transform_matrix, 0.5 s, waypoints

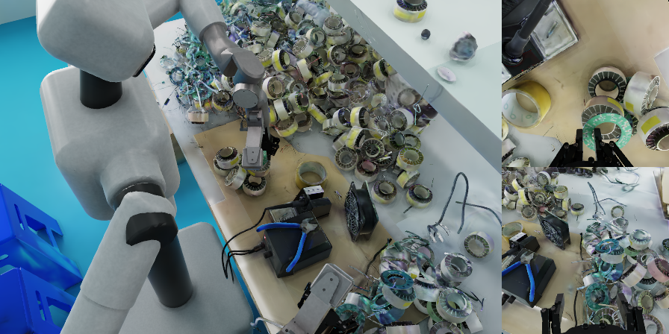R 263 -443 257, 76 30 -58, 37 -93 0, 70. L 346 20 109, 12 -7 -99, -85 51 -14, 14. Camera 18 -611 1018, 25 54 -80, 91 -41 0
right matrix: 0.540 0.372 0.755 0.263 0.216 -0.928 0.303 -0.443 0.814 -0.001 -0.581 0.257; gripper: 0.070
left matrix: -0.517 -0.847 0.121 0.346 -0.856 0.513 -0.066 0.020 -0.006 -0.137 -0.991 0.109; gripper: 0.014

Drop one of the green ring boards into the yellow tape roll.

left matrix: -0.170 -0.985 0.023 0.458 -0.985 0.169 -0.024 -0.032 0.019 -0.026 -0.999 0.096; gripper: 0.008
